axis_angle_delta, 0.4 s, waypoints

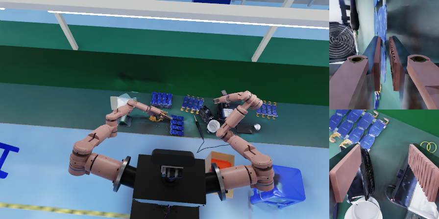R 551 -313 237, 46 20 -87, 41 -91 1, 48. L 474 12 42, -8 -88 -48, -3 48 -88, 8. Camera -184 21 1362, 49 3 -87, 7 -100 1

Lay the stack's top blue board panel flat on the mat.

right gripper: 4.9
left position: 0.0 0.1 -0.9; rotation: -0.42 -0.78 -0.46 0.3; gripper: 1.9
